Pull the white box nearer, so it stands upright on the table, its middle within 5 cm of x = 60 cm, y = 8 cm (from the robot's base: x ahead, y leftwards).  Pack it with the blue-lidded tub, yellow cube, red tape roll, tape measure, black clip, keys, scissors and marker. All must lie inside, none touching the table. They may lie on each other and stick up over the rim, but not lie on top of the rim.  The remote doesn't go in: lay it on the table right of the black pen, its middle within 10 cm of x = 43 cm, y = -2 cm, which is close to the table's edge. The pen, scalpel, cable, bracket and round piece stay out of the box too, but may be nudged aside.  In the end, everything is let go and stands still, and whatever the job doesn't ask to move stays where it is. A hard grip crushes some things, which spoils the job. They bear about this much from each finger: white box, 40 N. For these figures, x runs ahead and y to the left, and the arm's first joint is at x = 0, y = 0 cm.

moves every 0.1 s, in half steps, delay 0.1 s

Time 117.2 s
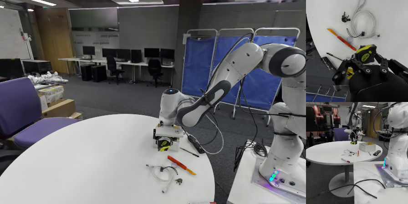C523 R522646427497599511400497502073e620518396

R518492573491468508490
R518492573491468508490
R515492573491468508490
R512494576491468508490
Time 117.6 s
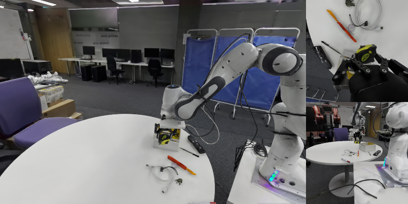C523 R524646442492600505401493487073e621518403

R508494577493468510490
R502494579493468510490
R495496580494468508490
R494500582494468508490
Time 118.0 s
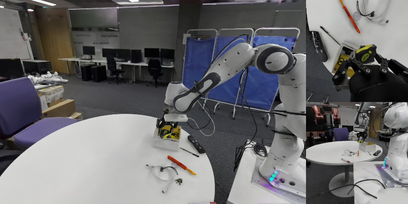C523 R526645454489599501404489476073e622518409

R491512579493466507490
R491524576490464507490
R492548559490472504490
R491566543493480501490
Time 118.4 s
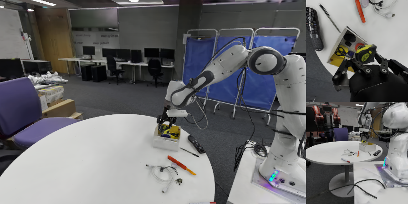C523 R526647469484599496409484461073e620522416

R488578516494488500490
R485576498496492501490
R481566491497494503490
R483542494500494503490
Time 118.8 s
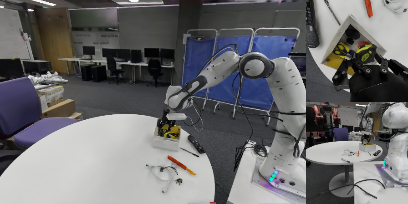C523 R526659471485599494410484459073e616528421

R486530497500494503490
R489522500500494503490
R490520498501496504490
R492520500
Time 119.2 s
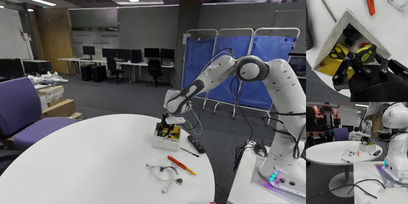C523 R525664471486599494410484459073e613531422

R493522498
R493520498
R492520497
R492518497500494503490
